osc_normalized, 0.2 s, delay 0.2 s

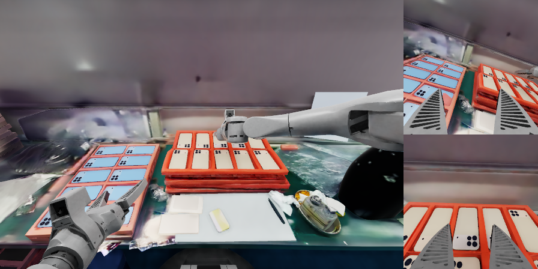R 608 -95 207, 81 -2 -59, -1 -100 2, 90. L 218 264 260, 93 1 -36, 12 -95 30, 119. Base. Camera -118 26 676, 84 0 -54, 0 -100 0

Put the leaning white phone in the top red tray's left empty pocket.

[0.002, 0.000, 0.005, 0.000, 0.000, 0.000, -0.50, 0.000, 0.000, 0.000, 0.000, 0.000, 0.000, -0.98, 0.000, 0.000, 0.000]
